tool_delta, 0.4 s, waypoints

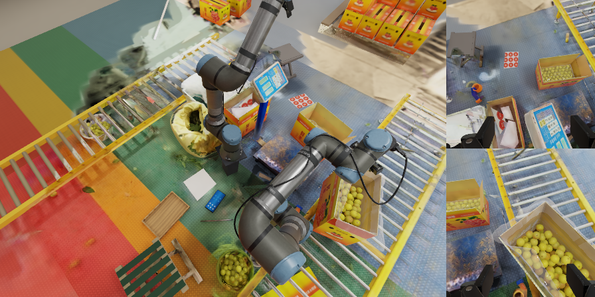R 616 848 457, 43 88 22, 45 0 -90, 87. L 296 558 1126, 43 88 19, 45 -3 -89, 88. Camera 1534, 0 85 53, 100 0 0

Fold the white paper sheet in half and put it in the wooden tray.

L483473490506500485500
